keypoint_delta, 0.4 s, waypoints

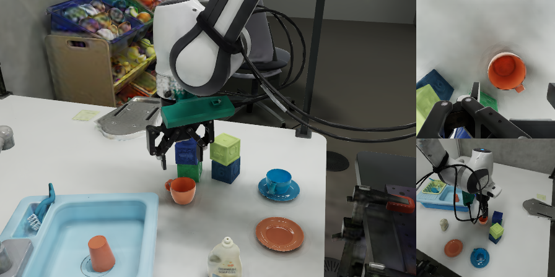R -57 470 705, 0 100 0, -92 0 -39, 81. Camera 569, 0 50 87, 100 0 0

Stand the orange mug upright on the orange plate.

R498571501494501499502500504
